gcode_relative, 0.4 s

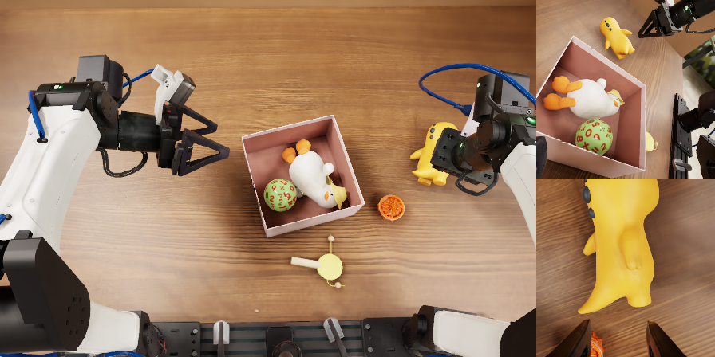R 305 -313 120, 23 -11 -97, -43 -90 0, 35. L 316 106 218, 5 -93 -36, -73 -28 62, 93. Camera 64 29 785, 31 -1 -95, -2 -100 1

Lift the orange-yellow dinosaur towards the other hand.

T1 G91 G1 X1.3 Y-2.2 Z-8.9 A0.0 B0.2 C0.2 S76.4
T2 G91 G1 X0.0 Y0.0 Z0.0 A0.0 B0.0 C0.0 S94.3
